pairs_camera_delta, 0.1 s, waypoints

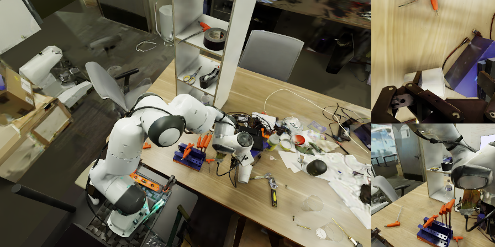R 284 198 1139, 9 38 92, 32 -89 34, 83. Camera 1236, 1 -55 -83

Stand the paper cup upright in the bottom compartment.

position x=+25 y=+35 z=+2 rotation rx=+4.1 ry=+7.0 rz=+18.2 grip=-1
